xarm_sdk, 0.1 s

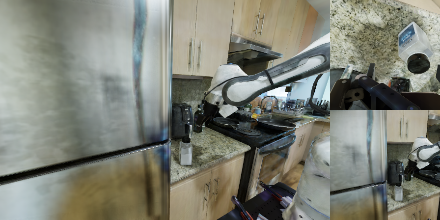R 391 196 257, 32 2 -95, -31 95 -8, 88. Camera -58 617 484, 91 -37 -21, -38 -93 0
arm.set_servo_cartesian([391.2, 195.8, 256.8, -175.3, 17.9, -160.6])
arm.set_gripper_position(850)

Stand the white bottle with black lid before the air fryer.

arm.set_servo_cartesian([405.0, 220.2, 243.6, -177.3, 20.9, -158.3])
